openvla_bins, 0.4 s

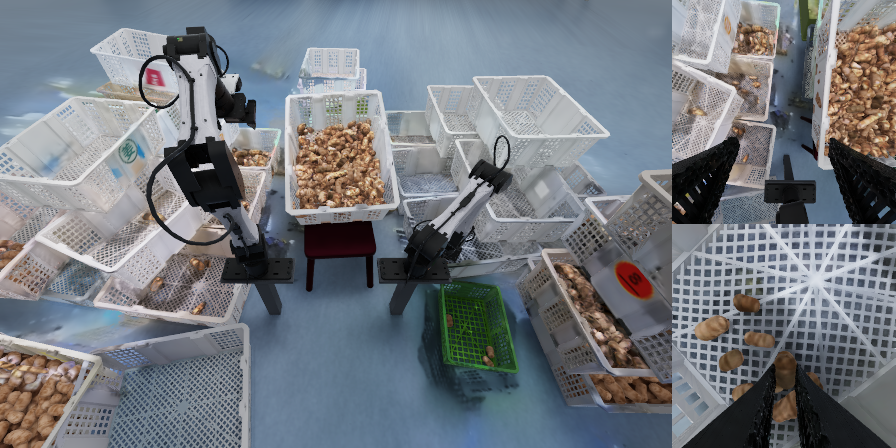R 455 126 1169, 19 31 93, 83 46 -32, 21. L -272 -270 750, 1 19 98, 100 -2 -1, 94. Camera 1039, 1 -62 -78

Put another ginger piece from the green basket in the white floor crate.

127 129 128 128 128 128 42 128 128 128 128 128 128 255
